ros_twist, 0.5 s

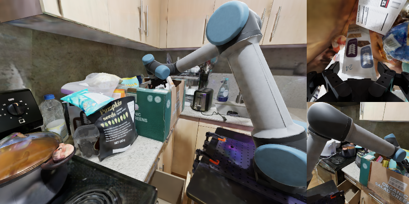R 683 -262 677, 4 -63 -78, 68 59 -44, 85. Camera 220 575 885, 50 -81 -31, -85 -53 1

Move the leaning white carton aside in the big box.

twist: {linear: {x: 0.002, y: -0.016, z: -0.021}, angular: {x: 0.00, y: 0.02, z: 0.00}}
gripper: {position: 0.085}
